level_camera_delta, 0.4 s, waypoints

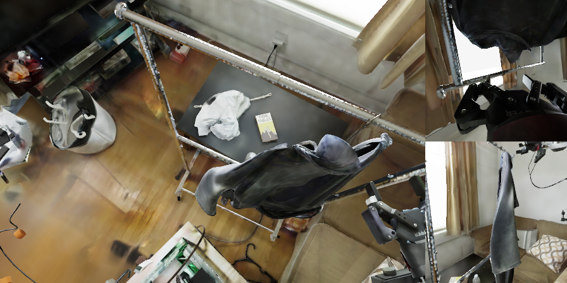R 319 552 102, -18 22 96, -98 -12 -16, 88. Camera 1725, -1 95 30, 100 1 0

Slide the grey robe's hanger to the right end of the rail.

R501500502500500500501
